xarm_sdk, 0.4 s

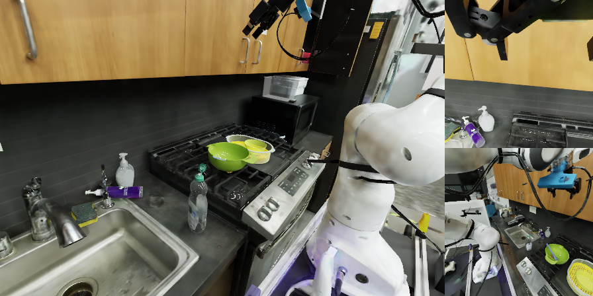R 467 -172 780, 59 16 -79, 23 -97 -3, 88. Camera 0 515 727, 56 -72 -41, -76 -64 9
arm.set_servo_cartesian([466.8, -171.8, 780.0, -178.0, -37.6, 11.9])
arm.set_gripper_position(844)

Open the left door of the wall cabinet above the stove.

arm.set_servo_cartesian([509.0, -320.8, 803.0, -179.7, -47.3, 10.3])
